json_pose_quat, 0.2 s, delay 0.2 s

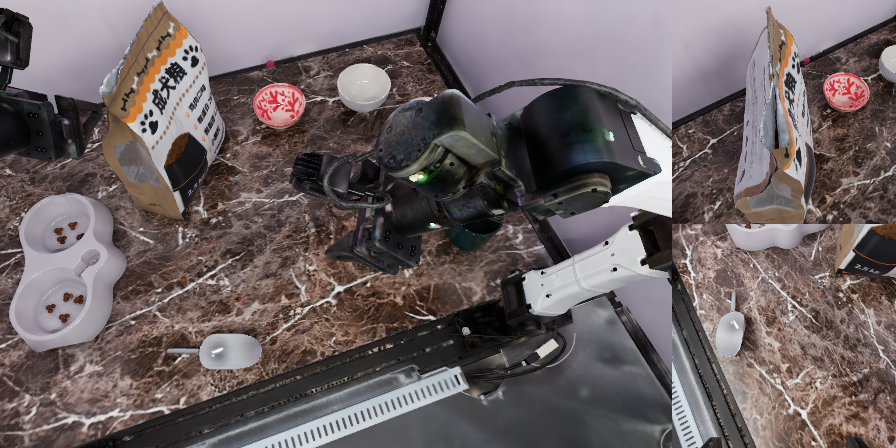R 121 -110 353, 32 60 -73, 88 -47 0, 60. L 384 165 365, 70 -43 -57, -52 -85 1, 73. Camera -72 -34 790, 41 -15 -90, -32 -95 1
{"right": {"position": [0.121, -0.110, 0.353], "rotation": [0.186, -0.799, -0.479, -0.314], "gripper": 0.060}, "left": {"position": [0.384, 0.165, 0.365], "rotation": [0.129, 0.854, -0.237, 0.445], "gripper": 0.073}}

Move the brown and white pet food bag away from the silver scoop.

{"left": {"position": [0.368, 0.178, 0.370], "rotation": [0.118, 0.857, -0.235, 0.442], "gripper": 0.074}}
